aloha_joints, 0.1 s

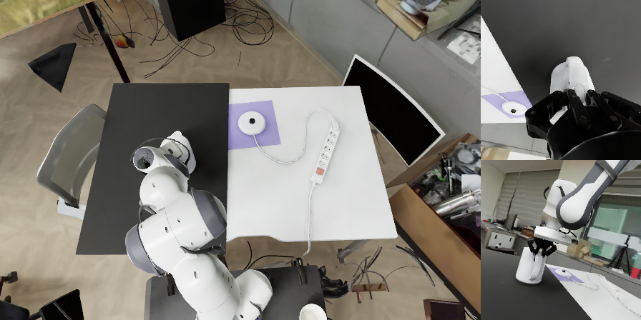R joints 42 21 -20 -129 -26 166 57, 570 219 149, 36 -9 -93, 16 99 -3, 19. Camera -34 -22 1359, 45 -3 -89, -6 -100 0
[0.729, 0.363, -0.348, -2.260, -0.450, 2.891, 0.991, 0.21]

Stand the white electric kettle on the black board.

[0.756, 0.384, -0.378, -2.265, -0.480, 2.957, 1.042, 0.00]
